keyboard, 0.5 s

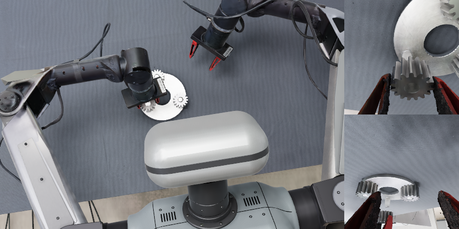R 80 1233 356, -30 86 -41, 81 0 -59, 55. L -65 1243 238, 7 98 -17, 94 0 35, 42. Camera 1314, 0 99 17, 100 0 0

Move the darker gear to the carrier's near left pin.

L> a5 f3 s4 x42
